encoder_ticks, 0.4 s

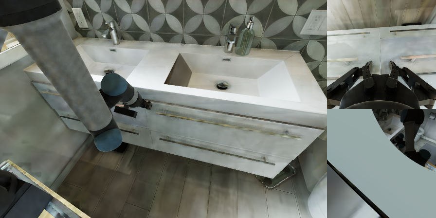R joints -224 -42 129 -201 -69 145, 535 -199 -96, 53 0 -85, 6 100 4, 56. Camera 28 -505 445, 66 26 -70, 30 -95 -6
-496,1566,3513,-237,1268,3696,56

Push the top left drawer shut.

-500,1565,3520,-245,1270,3693,85
